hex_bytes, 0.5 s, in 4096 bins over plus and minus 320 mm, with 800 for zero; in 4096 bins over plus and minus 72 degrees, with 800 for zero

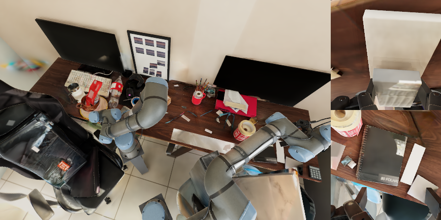R 713 903 299, 14 97 19, 98 -16 10, 80. L -361 1151 626, 29 82 50, -87 0 50, 57. Camera 1194, 0 86 50, 100 0 0

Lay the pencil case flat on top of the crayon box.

80080080080080080014F8197FE825800800800153
